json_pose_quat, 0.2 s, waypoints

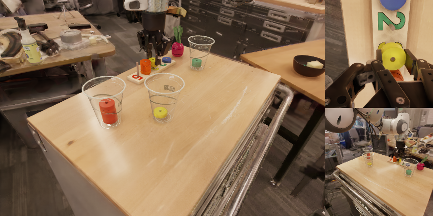R 786 -43 41, 1 0 -100, -100 -3 -1, 37. Camera 341 455 348, 49 -62 -62, -77 -64 4
{"arm": {"position": [0.786, -0.043, 0.041], "rotation": [0.003, -0.718, 0.697, -0.003], "gripper": 0.037}}

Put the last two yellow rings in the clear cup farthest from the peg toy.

{"arm": {"position": [0.781, -0.043, 0.071], "rotation": [0.000, -0.718, 0.696, -0.001], "gripper": 0.000}}
